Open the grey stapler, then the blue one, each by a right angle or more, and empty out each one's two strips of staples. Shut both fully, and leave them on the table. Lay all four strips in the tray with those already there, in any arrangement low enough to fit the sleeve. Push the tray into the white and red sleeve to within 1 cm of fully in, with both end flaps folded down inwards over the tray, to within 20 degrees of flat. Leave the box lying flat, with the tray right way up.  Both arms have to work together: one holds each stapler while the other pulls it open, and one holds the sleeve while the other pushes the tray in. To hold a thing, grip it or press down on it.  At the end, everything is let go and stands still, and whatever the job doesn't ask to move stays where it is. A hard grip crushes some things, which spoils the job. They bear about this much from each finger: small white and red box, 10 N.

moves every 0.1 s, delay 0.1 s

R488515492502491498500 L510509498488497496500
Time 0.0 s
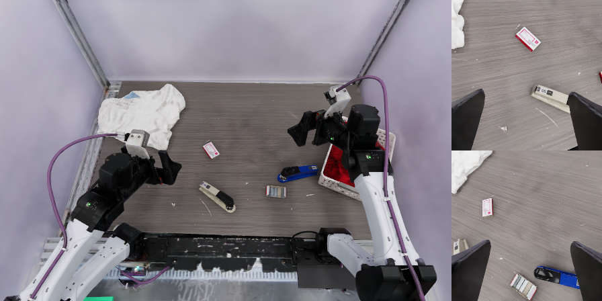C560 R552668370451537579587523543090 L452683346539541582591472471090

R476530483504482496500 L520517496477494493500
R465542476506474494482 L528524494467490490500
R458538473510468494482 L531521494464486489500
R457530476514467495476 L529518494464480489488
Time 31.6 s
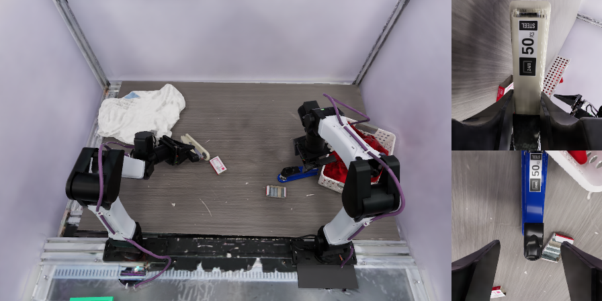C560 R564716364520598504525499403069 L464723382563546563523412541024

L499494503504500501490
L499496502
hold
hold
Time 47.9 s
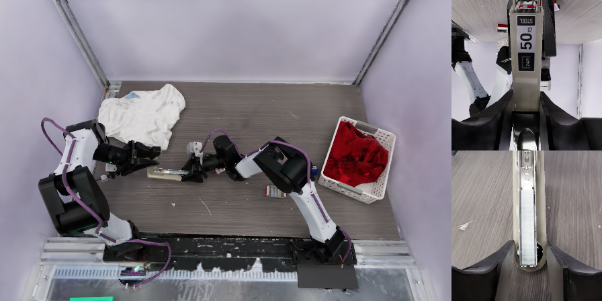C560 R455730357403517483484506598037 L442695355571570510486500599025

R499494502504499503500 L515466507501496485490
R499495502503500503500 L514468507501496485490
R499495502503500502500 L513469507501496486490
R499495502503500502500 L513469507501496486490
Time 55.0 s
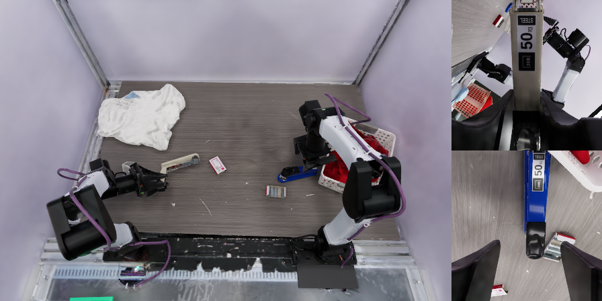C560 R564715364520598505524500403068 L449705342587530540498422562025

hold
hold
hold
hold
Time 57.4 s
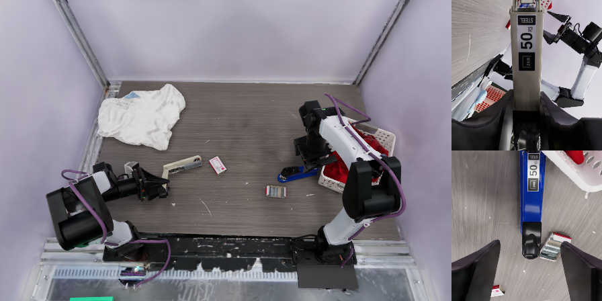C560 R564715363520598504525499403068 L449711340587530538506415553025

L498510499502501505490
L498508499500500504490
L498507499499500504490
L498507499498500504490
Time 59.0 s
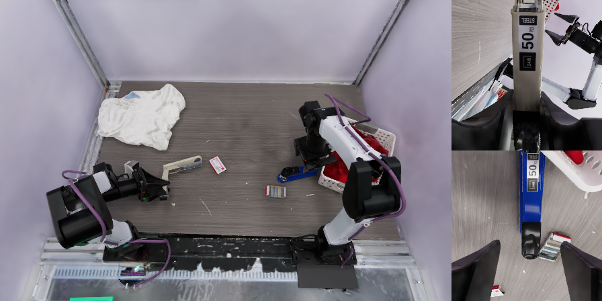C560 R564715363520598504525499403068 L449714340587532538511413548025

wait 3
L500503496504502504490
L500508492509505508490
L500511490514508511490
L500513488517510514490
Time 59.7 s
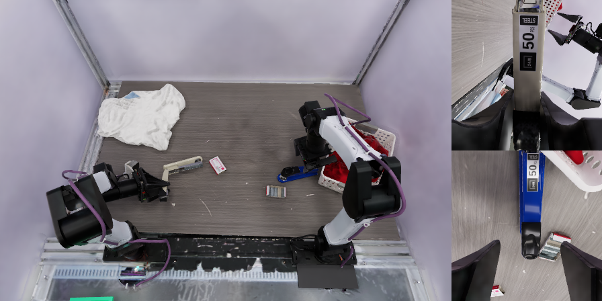C560 R564715363520598504525499403068 L449715339586533538514412545025

L500515487519511515490
L499516487520511516490
L499517487520511517490
L499517487520512517490
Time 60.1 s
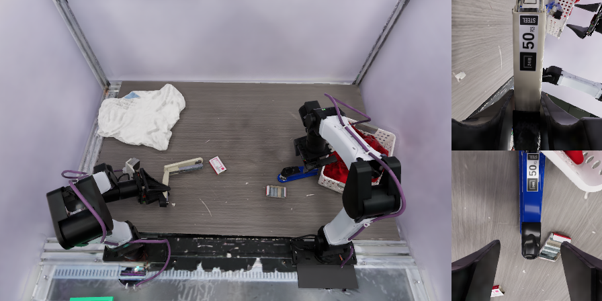C560 R564715363520598504525499403068 L448718337585538536528408529025

L498517488520512517490
L497516489519512516490
L498513490514509512490
L498512491514509512490
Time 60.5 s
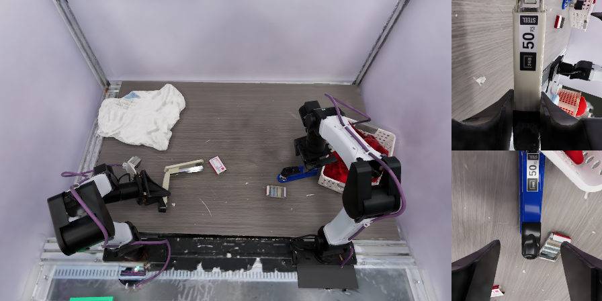C560 R564715363520598504525499403068 L447721335583543535543410509025

L497512491515509513490
L498511492513508511490
L497511493514508512490
L496511494515509513490
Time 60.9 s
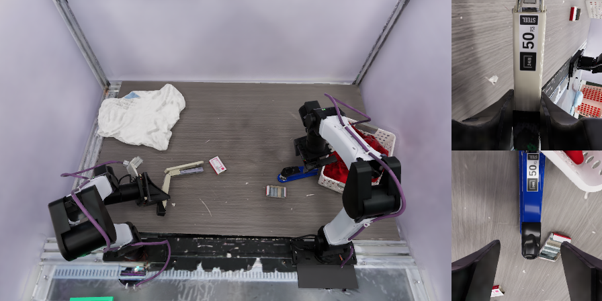C560 R564715363520598504525499403068 L446724334581547534551414496025

L496509495513507511490
L497507497510505508490
L498506498507503505490
L498505499506502504490
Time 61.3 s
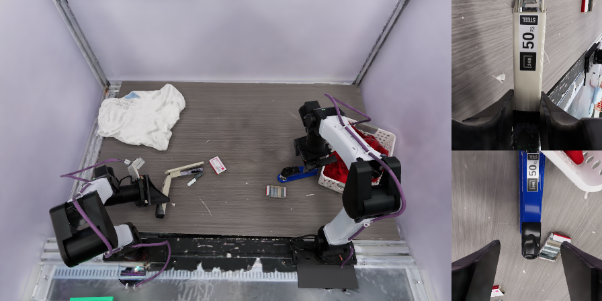C560 R564715363520598504525499403068 L446725332580550534556419486025

L498505499505502504490
L498504500505502503490
L498504501504501503490
L498503501503500502490
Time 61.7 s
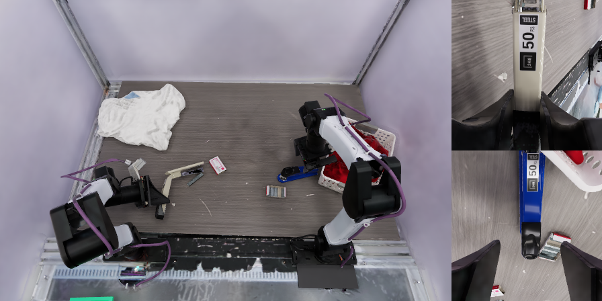C560 R564715363520598504525499403068 L446726332580550534558420482025

L499502502
L498501503
L498500503
L498500504
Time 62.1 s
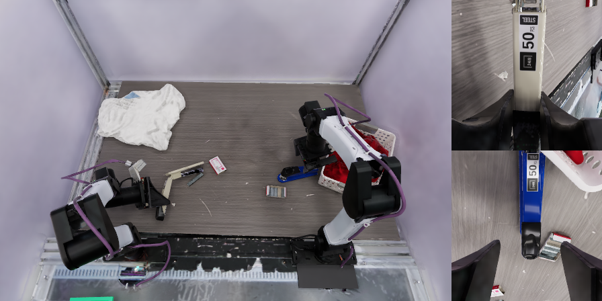C560 R564715363520598504525499403068 L446726331580550534558421482025

L499500503
L499500503
L499500502
hold
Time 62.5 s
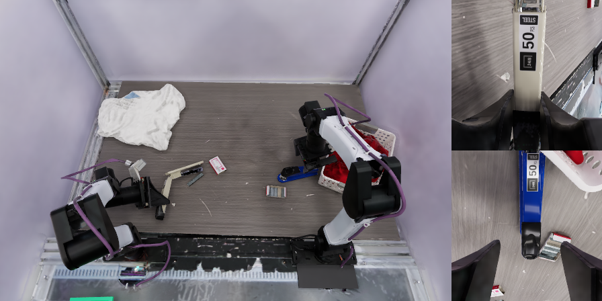C560 R564715363520598504525499403068 L446727332579550535559421481025

hold
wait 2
L503495501492496494490
L505491502485491488490
L507487503479488483490
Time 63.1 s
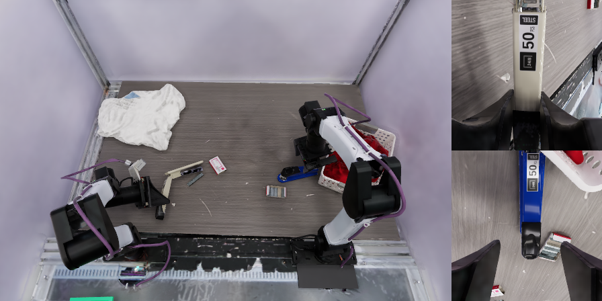C560 R564715363520598504525499403068 L446726332579550535558420483025

L508483505476486481490
L507480507475485480490
L507478509474485479490
L506476510472484478490
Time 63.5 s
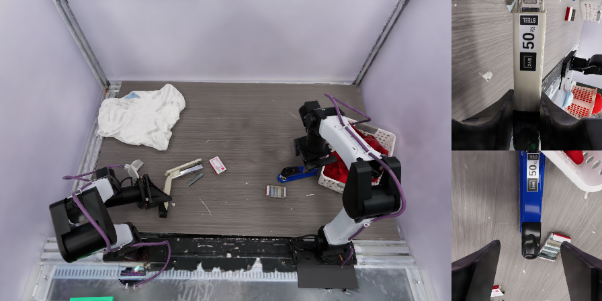C560 R564715363520598504525499403068 L448723332583544534545411506025

L505475512471484477490
L503472514470483477490
L501470516469483476490
L496458521466483475490
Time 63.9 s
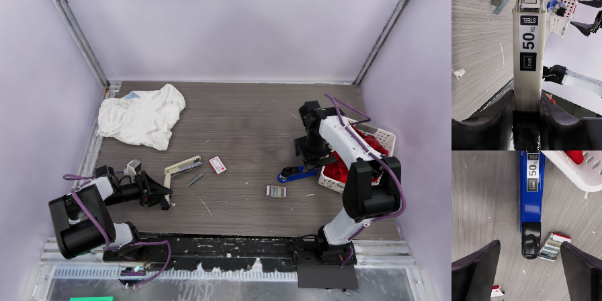C560 R564715363520598504525499403068 L450717336585537537526409532025

L491447526464483475490
L486437529462486480490
L485428529462489483490
L486425531462491485490
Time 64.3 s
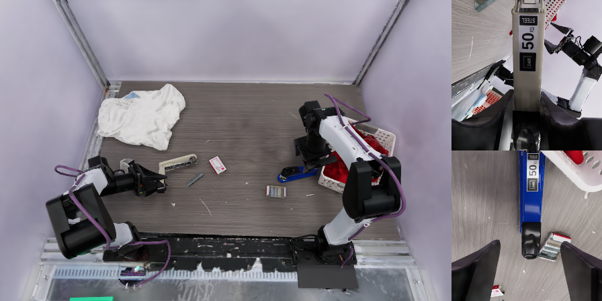C560 R564715363520598504525499403068 L446707344583541538509423563025

L488425531460490486490
L492434534456487489490
L494441537453484491490
L499455540453480494490
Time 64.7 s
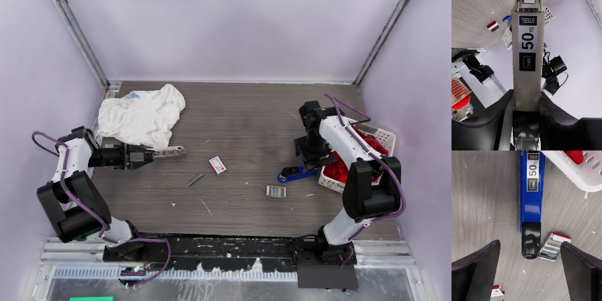C560 R564715363520598504525499403068 L438690358578554531500449586025

L501467541454476497490
L498490534460474501490
L494507528465474505490
L485519512475480506490
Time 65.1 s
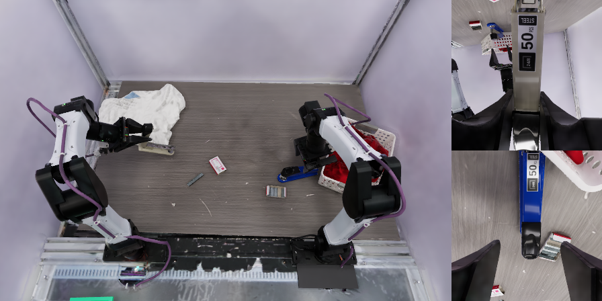C560 R564715363520598504525499403068 L436685371567571522483485597025

L476521503484487507490
L475522497492493508490
L476527494494496510490
L483535493494499513490
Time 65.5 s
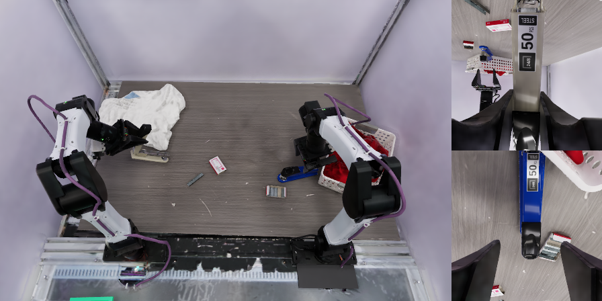C560 R564715363520598504525499403068 L428694372554583517471500596025

L490540494494501514490
L495543496493501517490
L498544498493501519490
L503544500493501522490
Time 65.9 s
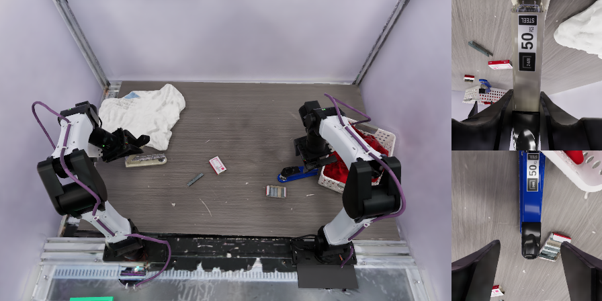C560 R564715363520598504525499403068 L422707370536593511469501595025

L503543501492500523490
L503538502492499523490
L502534503493499522490
L502528502493498521490
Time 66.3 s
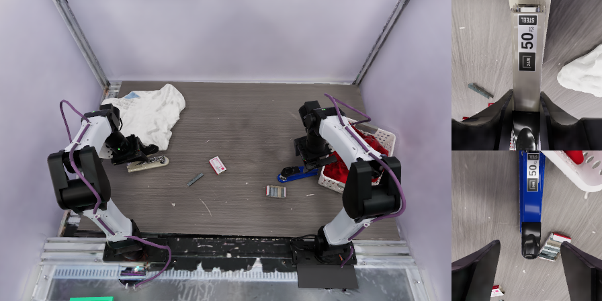C560 R564715363520598504525499403068 L424721370509600501471501596025

L502524500494498519490
L501521499494498518490
L501519498493498518490
L501513497495498512490
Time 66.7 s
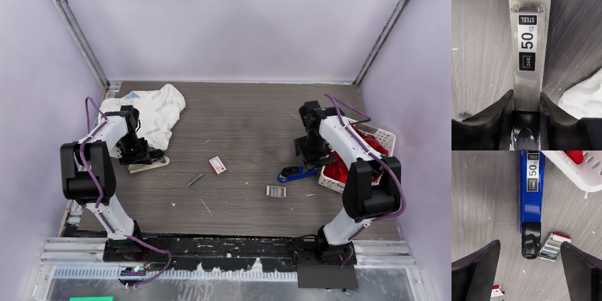C560 R564715363520598504525499403068 L424728371490599497471500596025

L501507498497498507490
L501500498
L501500498
L501500498
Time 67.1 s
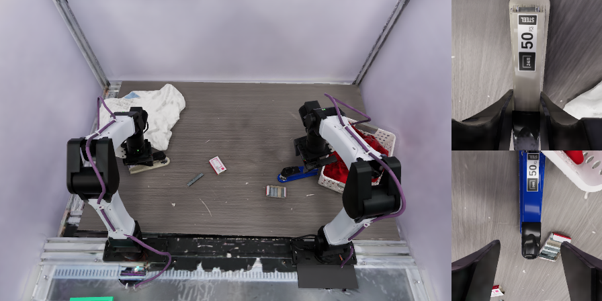C560 R564715363520598504525499403068 L424731371483598494471500596025

L501500498
L501500498
L501500498
L501500498498499500532
L501500498498499500532
L502500498498500500529
L504500498
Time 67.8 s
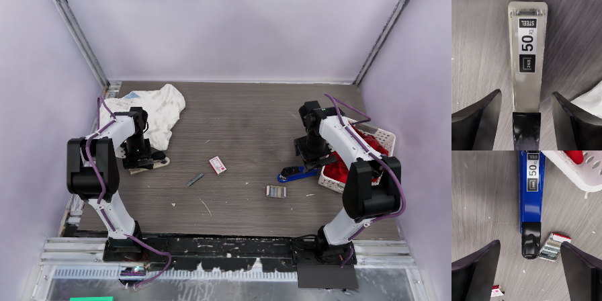C560 R564715363520598504525499403068 L423731371481598494469499595055

L505499498
L505498498
L505498498
L504483498
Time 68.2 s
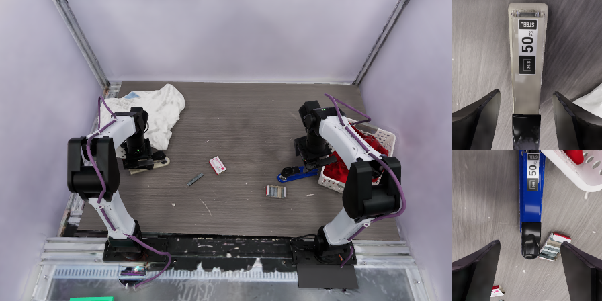C560 R564715363520598504525499403068 L423731371480598494469500595056

L504469498
L503456498
L502449496
L513456494502511496500
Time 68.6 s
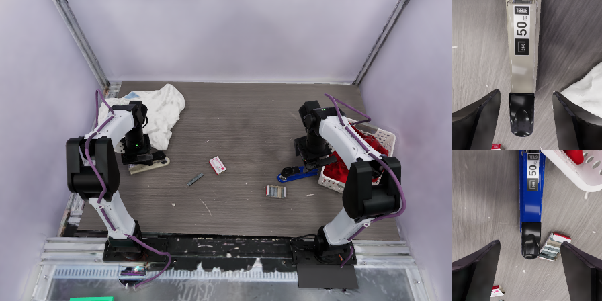C560 R564715363520598504525499403068 L424724373481598493469501595056

L524463494505521493500
L536478495507532489500
L543487499509539487500
L545494503511543486500
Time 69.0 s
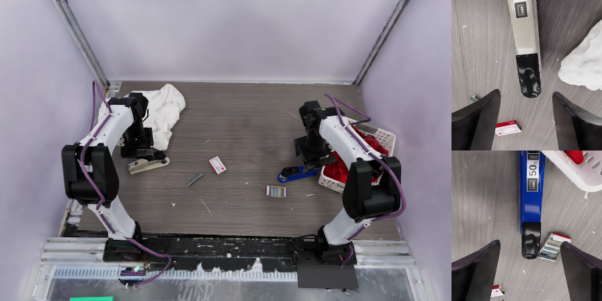C560 R564715363520598504525499403068 L430714372486599500486498599056

L546499505513545486500
L546499507516546487500
L547497510518546487500
L547495512521546487500
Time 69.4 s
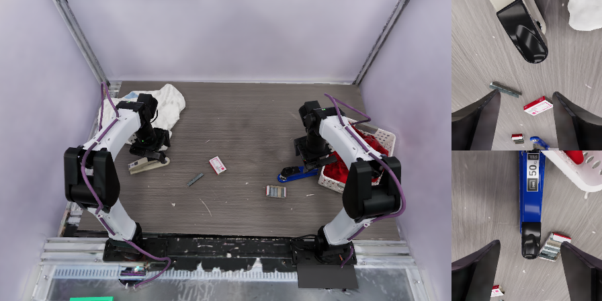C560 R564715363520598504525499403068 L443715371500600508525492596056

L547494514522546488500
L546495513523546488500
L546494513525546489500
L546494513526546489500
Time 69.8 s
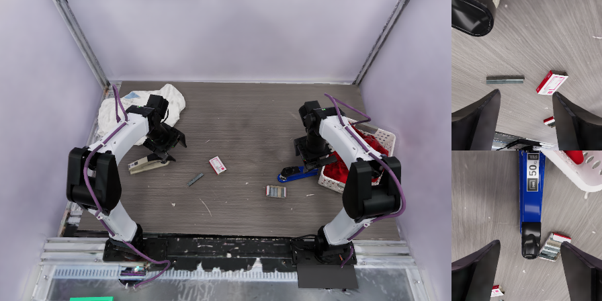C560 R564715363520598504525499403068 L455715372516597518560476576056

L546493514528546490500
L546492515529545490500
L546493515530545490500
L546495514531544491500
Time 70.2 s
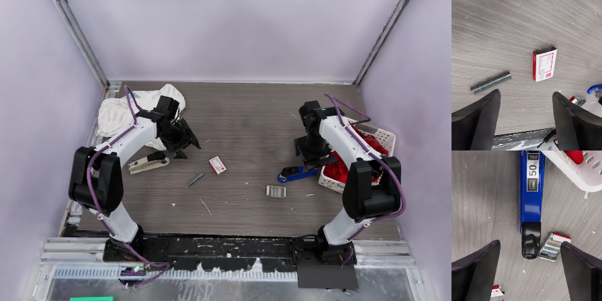C560 R564715363520598504525499403068 L467715374533591526582459541056

L546497514531544491500
L547499513532544491500
L547499513533543491500
L546498513535542491500
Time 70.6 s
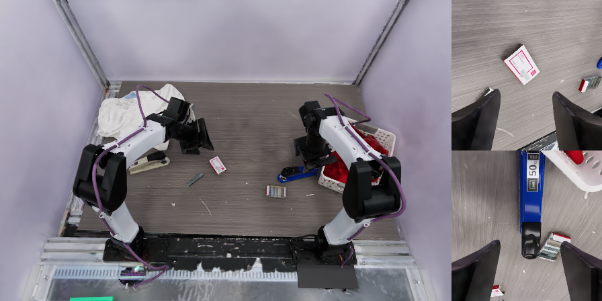C560 R564715363520598504525499403068 L479715376549582529586449497056

L546495513536542491500
L547494513537541490500
L547493513538541490500
L547491513540540489500
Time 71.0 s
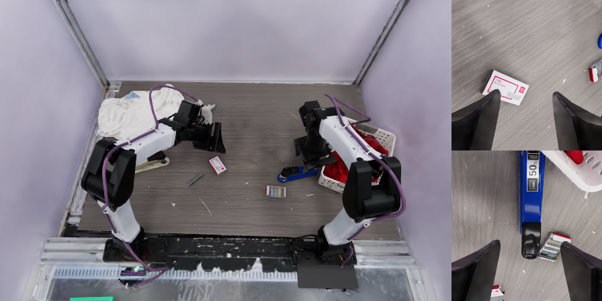C560 R564715363520598504525499403068 L491717377564572527574451454056

L547489512541540488500
L547487513542539487500
L548485513543539486500
L548483513544538486500
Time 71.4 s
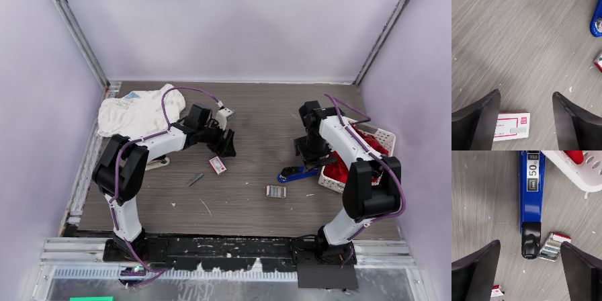C560 R564715363520598504525499403068 L502720378577561521550465421056

L549479514545538485500
L539475513536529486500
L527473511527520487500
L515475509519512490500
